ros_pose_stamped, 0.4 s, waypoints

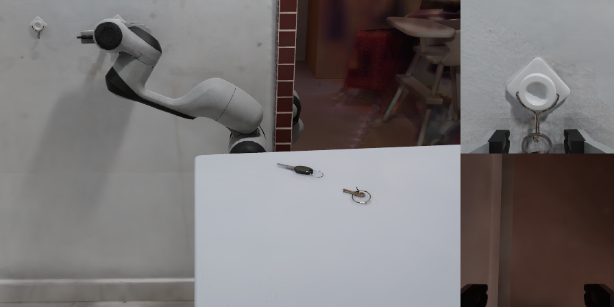R 324 -248 321, -1 -1 -100, 3 -100 1, 78. L 400 31 954, 9 -97 -22, -100 -9 0, 44. Camera 103 1730 1318, -2 -92 -40, -100 2 0
right_pose: {position: {x: 0.3237, y: -0.2478, z: 0.3214}, orientation: {x: 1.000, y: 0.013, z: -0.005, w: 0.006}}
right_gripper: {position: 0.0780}
left_pose: {position: {x: 0.3996, y: 0.0305, z: 0.9544}, orientation: {x: 0.575, y: -0.528, z: 0.462, w: 0.421}}
left_gripper: {position: 0.0436}

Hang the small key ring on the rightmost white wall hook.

left_pose: {position: {x: 0.3990, y: 0.0419, z: 0.9551}, orientation: {x: 0.575, y: -0.529, z: 0.461, w: 0.420}}
left_gripper: {position: 0.0452}
